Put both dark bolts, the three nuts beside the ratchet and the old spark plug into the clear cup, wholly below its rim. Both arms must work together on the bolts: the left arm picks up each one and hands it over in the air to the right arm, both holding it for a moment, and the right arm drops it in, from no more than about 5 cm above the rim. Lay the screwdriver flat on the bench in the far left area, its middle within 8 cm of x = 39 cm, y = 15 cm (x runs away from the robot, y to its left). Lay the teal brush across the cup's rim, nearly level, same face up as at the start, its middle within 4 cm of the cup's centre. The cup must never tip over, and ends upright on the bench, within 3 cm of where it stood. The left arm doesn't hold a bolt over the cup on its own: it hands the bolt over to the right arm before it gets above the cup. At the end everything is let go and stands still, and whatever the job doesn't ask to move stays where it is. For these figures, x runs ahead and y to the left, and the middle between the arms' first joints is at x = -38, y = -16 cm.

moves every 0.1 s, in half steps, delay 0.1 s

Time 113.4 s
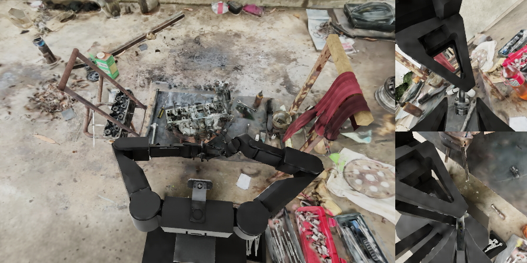C557 R536761380458591506579533552008e626715344 L534761384600508497493567426032e411735381

R556474517502510500494 L480498504
R554480539508518497494 L478496502
R555492547507520493494 L480492496
R563494552505524493494 L475490494
R570498558505530493494 L472490499
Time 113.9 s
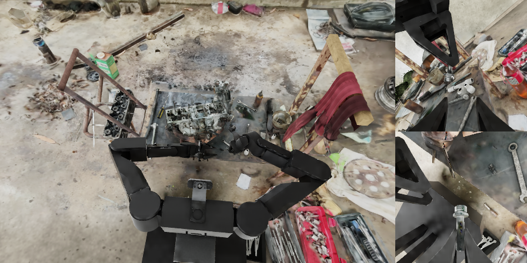C557 R546757384460591511582530549008e630713337 L530761385600508498493567426032e408735379

R568504558505530491494 L470488497
R561506552505528491494 L472486499
R563504554507528491494 L472486499
R566506556507528491494e501482494 L470486497
R563504554505528493494e500482496 L470488499
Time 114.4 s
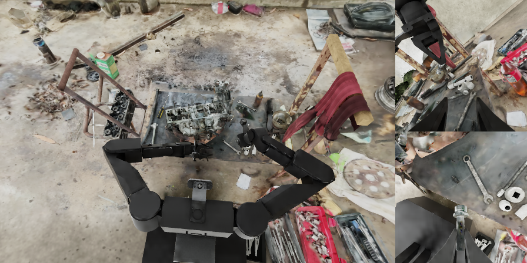C557 R559758395470593523592522531008e632712334 L524760385600508498493567426032e403733376

R565504554505528491494 L468488501
R568506558505530491494 L470488499
R563506552505528491494 L470488499
R563504554507528491494 L470488499
R561504554505528491494 L470488499
